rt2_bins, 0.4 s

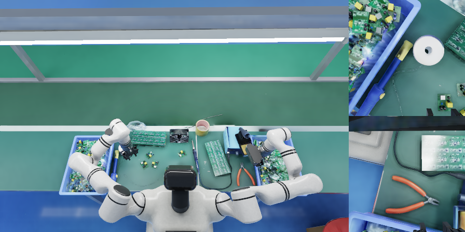R 273 -412 130, 1 4 -100, 96 27 2, 33. L 295 266 143, 0 0 -100, 57 -82 0, 33. Camera -149 9 1279, 53 2 -85, 1 -100 -1

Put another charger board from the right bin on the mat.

0 126 110 126 130 130 125 117 128 128 128 128 128 128 114
